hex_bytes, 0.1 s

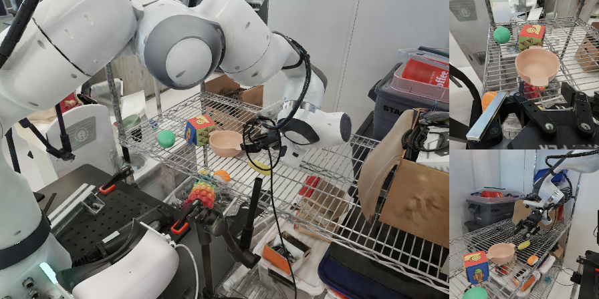R 79 560 878, -61 51 61, 71 -1 71, 66. Camera 655, 0 56 83, 100 0 0

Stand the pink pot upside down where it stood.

800800800800800800418
